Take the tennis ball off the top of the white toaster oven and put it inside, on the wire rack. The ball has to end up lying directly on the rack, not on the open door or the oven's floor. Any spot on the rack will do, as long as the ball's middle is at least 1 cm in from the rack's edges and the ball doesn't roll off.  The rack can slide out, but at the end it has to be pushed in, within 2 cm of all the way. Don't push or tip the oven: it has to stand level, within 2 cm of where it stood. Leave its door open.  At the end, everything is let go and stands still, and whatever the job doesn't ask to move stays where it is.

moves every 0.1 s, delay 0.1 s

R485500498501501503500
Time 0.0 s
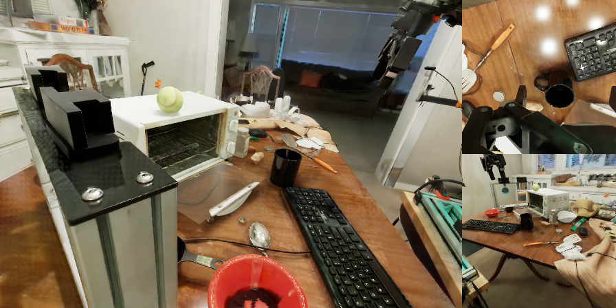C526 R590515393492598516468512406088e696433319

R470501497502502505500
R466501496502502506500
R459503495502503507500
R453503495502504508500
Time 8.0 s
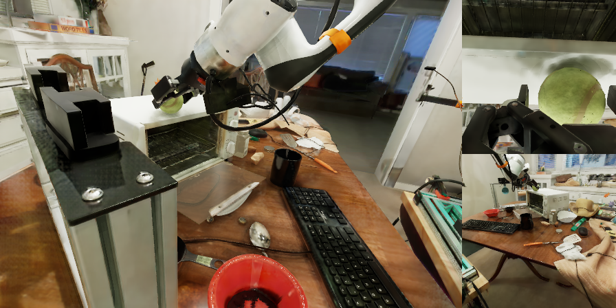C526 R464539394440567544441500420075e605446366

R500500501500500500460
R500501500500500500460
R500501500500500500460
R500501500500500500460
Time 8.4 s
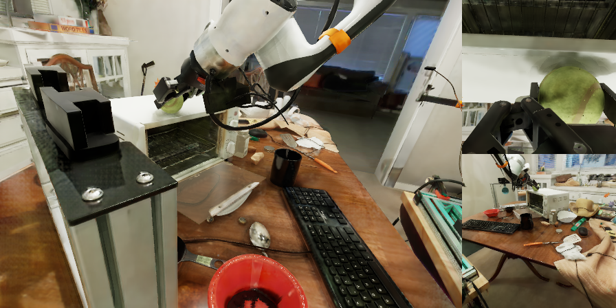C526 R464539394440567544441500420065e605446365

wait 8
R502491498
R505481496
R515469490
R526457483
R540463476501500501490
R553473472502499501490
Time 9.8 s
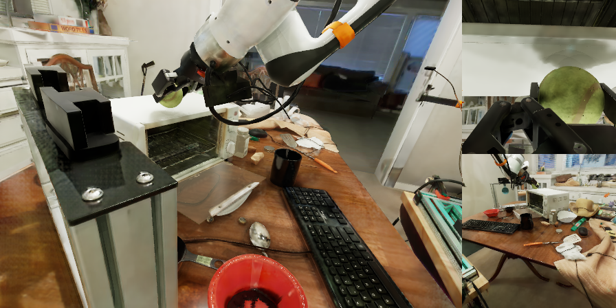C526 R465532391439566544440499420065e608443363

R561486471502500501490
R553492477
R551501479501500501490
R550507479502500503490
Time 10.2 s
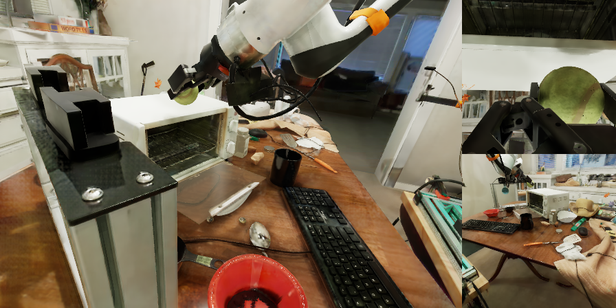C526 R476531385438564546440500420065e615436358

R552513478502500504490
R543509483502500503490
R538514489503500504490
R532520494506501507490
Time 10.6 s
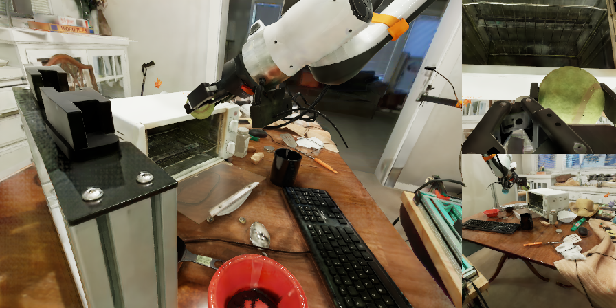C526 R486537380436561546441500419065e618433355

R531529495508501509490
R525523495506501507490
R517528497505501507490
R509531502505501507490
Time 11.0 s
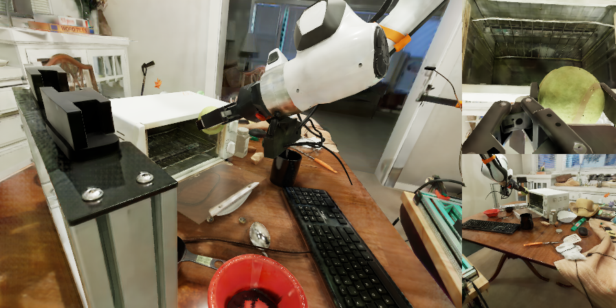C526 R492545379431552550441501419065e617433354

R505539505506501508490
R505533503504501506490
R498533507502500505490
R491531512502500504490
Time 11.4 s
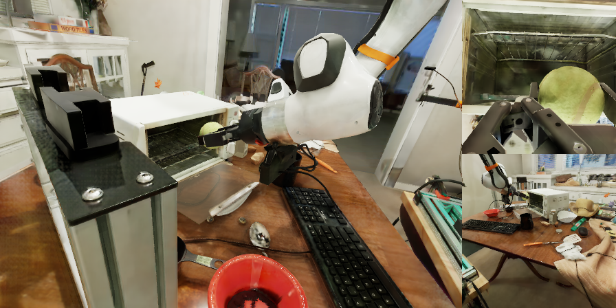C526 R492556381428544554441500420065e611438357

R489523513502500504490
R480521519
R473520522e482527526
R476514520e487523524
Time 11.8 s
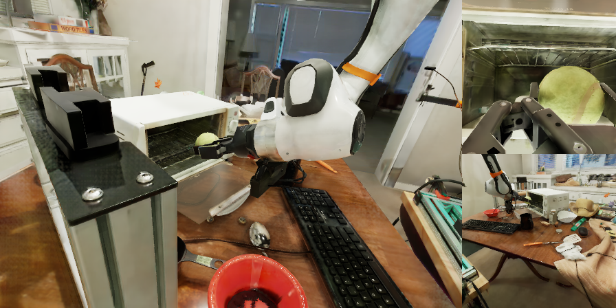C526 R487562386426540554441500419065e606444361

R472512523
R469511526
R473507521
R473508520500499497490
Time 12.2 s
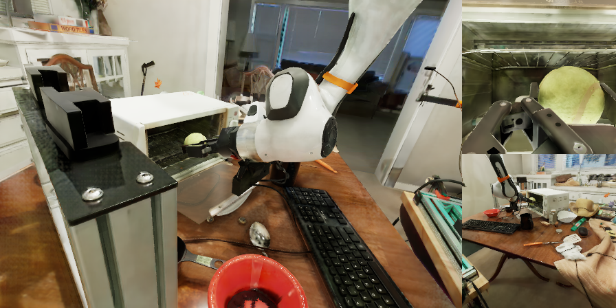C526 R480565392426538555439498420065e601450365

R475509518499498496490
R477508517499498495490
R484506513499498496490
R487506511499498496490
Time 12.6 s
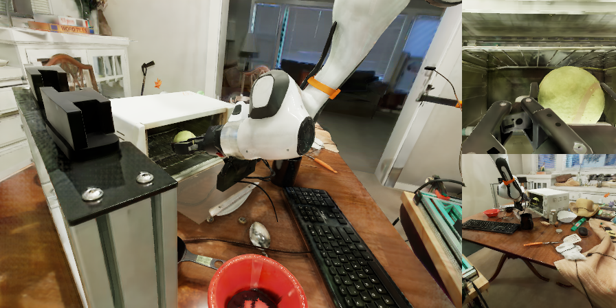C526 R471566398426538556439498421065e598456369

R489506509499498496490
R491505507499497496490
R492506507499497496490
R493506506499497496490
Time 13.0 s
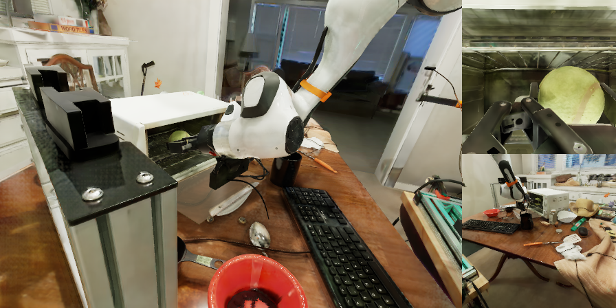C526 R468568400426538556439498421065e596460370

R494506506500498496490
R494506505500498496490
R495507504499498496490
R495507504499497496490
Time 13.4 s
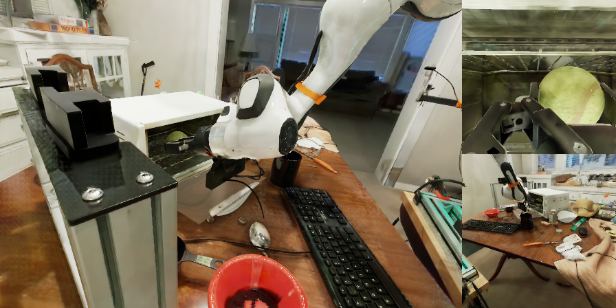C526 R466569402427538556439498421065e595462371

R497505502499497496490
R498503502499497496490
R500501500500498496490
R501500500500498496490
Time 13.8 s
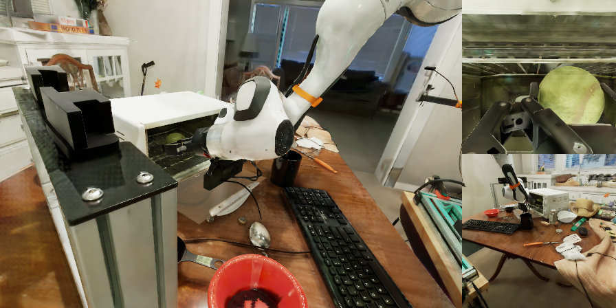C526 R465571402426538556439498421065e594464372

R501499499500498496490
R501499499499498496490
R502499500499498497490
R502499501
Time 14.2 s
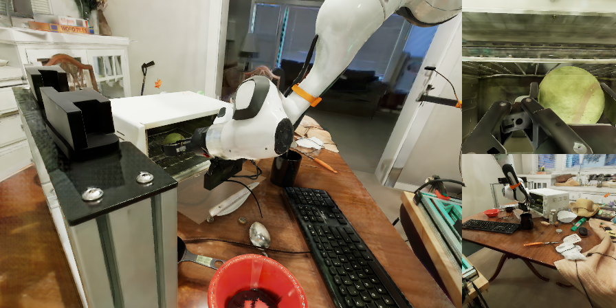C526 R465571402426540555441500420065e594464372

R503499501
R502498500
R502498498
R501498498
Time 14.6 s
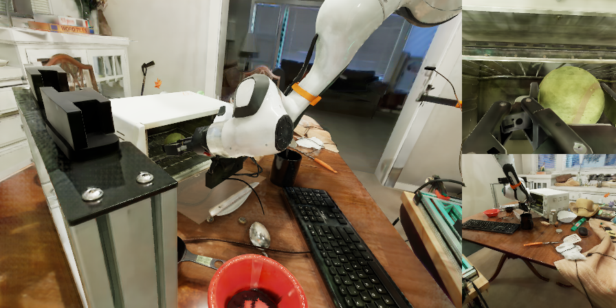C526 R465571403426541554441500419065e595464372

R502498499
R502499500
R502499501
R502499501
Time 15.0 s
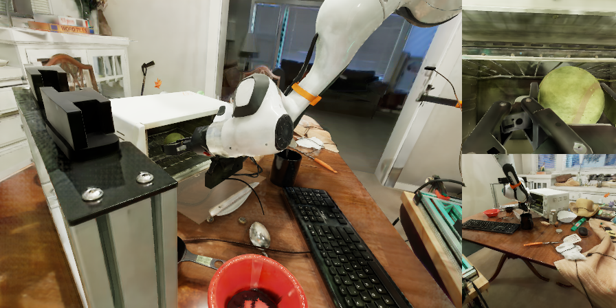C526 R465571402426541554441500419065e595464372

R502499500
R502499500
R502499499
R502499499
R502500499
R502500499500500500523
R501500500500500500523
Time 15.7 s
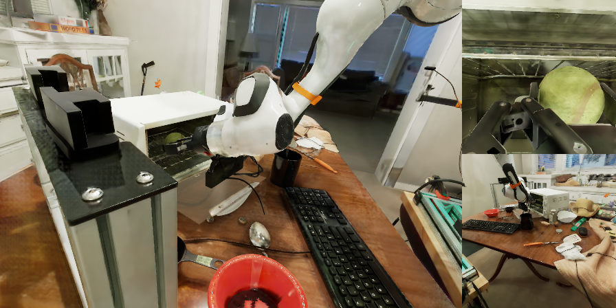C526 R465571402426541554441500419065e595464372

R500500500500500500523
R500500501500500500516
R500501501500500500507
hold
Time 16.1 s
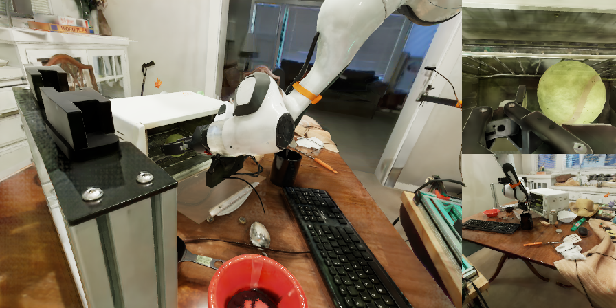C526 R465570402426541554441500419088e595463372

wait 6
R504498496
R509496492
R520489484
R529482478
R538470472
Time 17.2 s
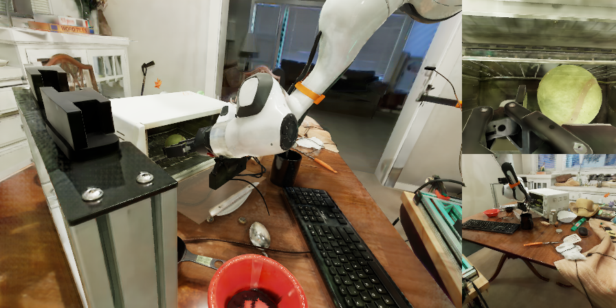C526 R469570399426543553442501418088e597459371

R545461470500502502500
R547455471501503503500
R548453473501503503500
R542458478501503504500
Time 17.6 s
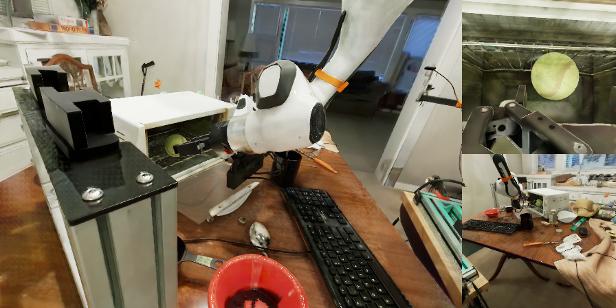C526 R479562389427544552443501418088e603449366

R536464484501503504500
R525474492501503504500
R515483498501503504500
R507489501501503504500
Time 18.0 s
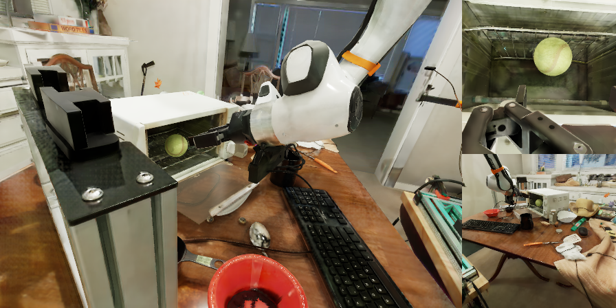C526 R487554385427543553443502418088e610440361

R503493502500503504500
R500494502500503504500
R499494502500502504500
R499494501500502503500
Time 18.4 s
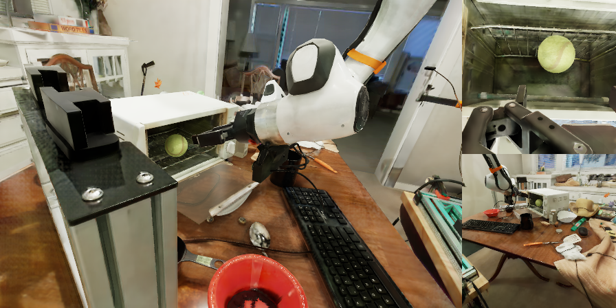C526 R488554385427542554441502419088e611439360

R499496500
R500497500
hold
hold
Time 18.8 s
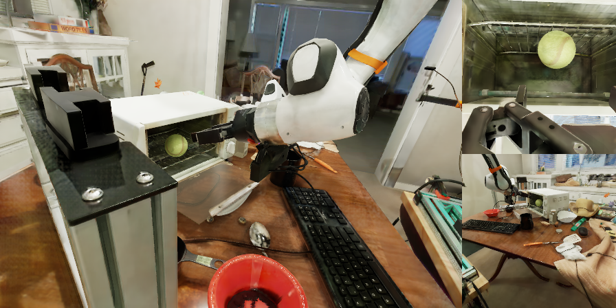C526 R488553385427541555440500420088e611439360

hold
hold
hold
hold
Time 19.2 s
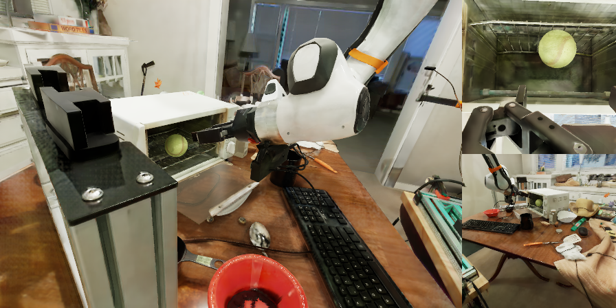C526 R488552385427541555440500420088e611439360

hold
hold
hold
hold
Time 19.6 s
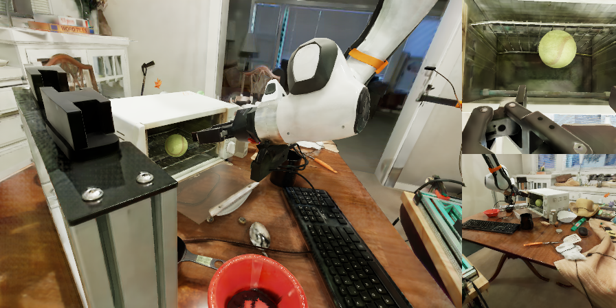C526 R488552385427541555440500420088e611439360

hold
hold
hold
hold
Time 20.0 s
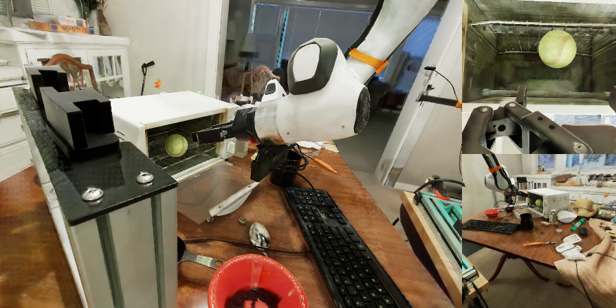C526 R488552385427541555440500420088e611439360

done
